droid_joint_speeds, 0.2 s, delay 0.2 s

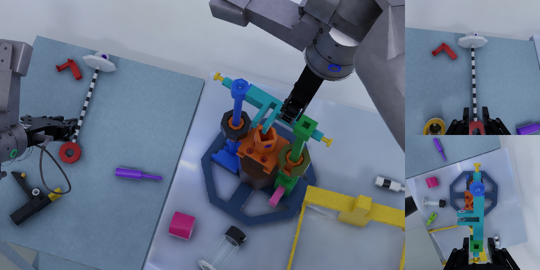R joints 128 6 -130 -61 68 52 72, 496 -38 285, 3 11 -99, 95 -30 -1, 28. L joints -4 59 10 -110 -98 48 34, 474 322 55, 61 -20 -76, 0 -97 25, 20. Camera 104 -29 1031, 39 12 -91, 29 -96 0

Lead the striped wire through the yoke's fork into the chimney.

[0.00, 0.00, 0.00, 0.00, 0.00, 0.00, 0.00, 0.58, -0.31, -0.29, 0.36, 0.37, 0.38, -0.02, -0.20, 0.73]
